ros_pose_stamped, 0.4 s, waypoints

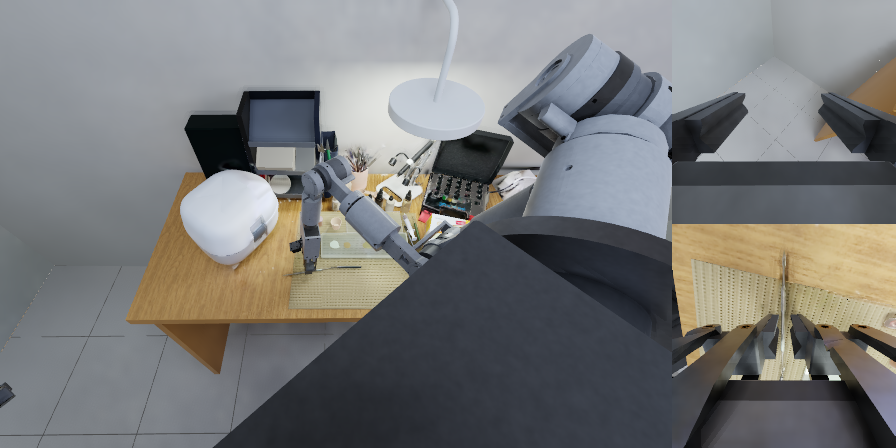R 528 -296 32, 5 9 -99, 87 -50 0, 13. L 695 469 83, 73 -1 -68, 1 -100 2, 74. Base. Head -40 52. Camera 94 -39 873, 47 -40 -79, -65 -76 0
right_pose: {position: {x: 0.5285, y: -0.2959, z: 0.0323}, orientation: {x: -0.864, y: -0.501, z: -0.046, w: 0.025}}
right_gripper: {position: 0.0134}
left_pose: {position: {x: 0.6948, y: 0.4691, z: 0.0827}, orientation: {x: 0.916, y: 0.009, z: 0.400, w: 0.009}}
left_gripper: {position: 0.0742}
base: {forward: 0.0000, left: 0.0000, turn_left: 0.000}
head: {pan: -0.706, tilt: 0.907}

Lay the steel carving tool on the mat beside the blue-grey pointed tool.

right_pose: {position: {x: 0.5272, y: -0.2974, z: 0.0283}, orientation: {x: -0.867, y: -0.497, z: -0.044, w: 0.023}}
right_gripper: {position: 0.0241}
left_pose: {position: {x: 0.6950, y: 0.4690, z: 0.0829}, orientation: {x: 0.916, y: 0.009, z: 0.400, w: 0.009}}
head: {pan: -0.704, tilt: 0.908}
